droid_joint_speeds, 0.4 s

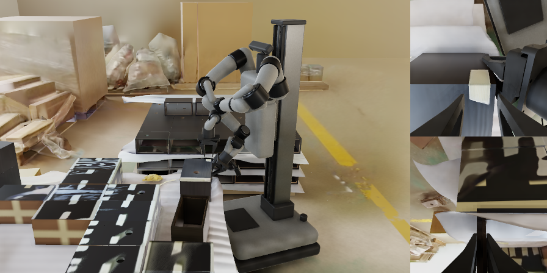R joints -68 -18 -132 -102 -31 77 -64, 258 50 39, 56 -23 -80, 38 93 0, 9. L joints -68 42 -93 -133 -4 61 -54, 272 45 138, 0 0 -100, -93 38 0, 34. Camera 852 1648 851, -31 -89 -34, -94 33 0

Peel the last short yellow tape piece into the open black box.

[0.00, 0.00, 0.00, 0.00, 0.00, 0.00, 0.00, 1.00, 0.00, -0.05, -0.06, 0.09, 0.08, -0.03, 0.12, 0.62]
